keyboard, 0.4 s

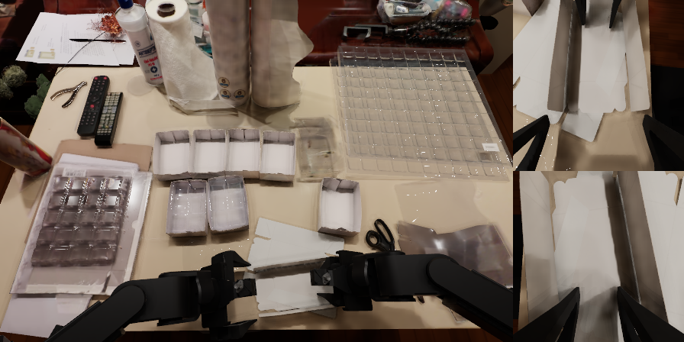R 141 619 49, -52 86 1, 0 -1 100, 39. L -12 606 31, 70 70 9, 12 0 -99, 99. Camera 635, 1 90 45, 100 -1 0

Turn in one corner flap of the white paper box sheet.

L> d1
